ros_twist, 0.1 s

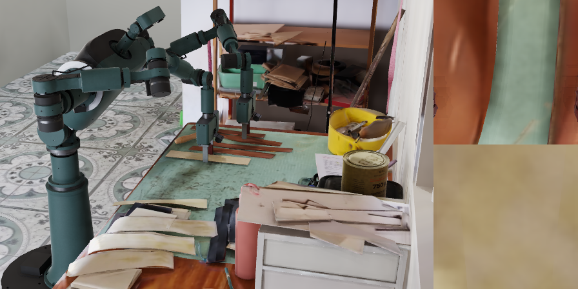R 363 29 13, 1 -1 -100, 1 -100 1, 59. L 462 197 43, 0 0 -100, 1 -100 0, 44. Camera 905 -1932 891, -23 89 -38, 97 25 0

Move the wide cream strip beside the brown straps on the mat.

right_twist: {linear: {x: 0.004, y: -0.006, z: 0.000}, angular: {x: 0.00, y: 0.00, z: 0.00}}
right_gripper: {position: 0.052}
left_twist: {linear: {x: 0.000, y: 0.000, z: 0.000}, angular: {x: 0.00, y: 0.00, z: 0.00}}
left_gripper: {position: 0.044}
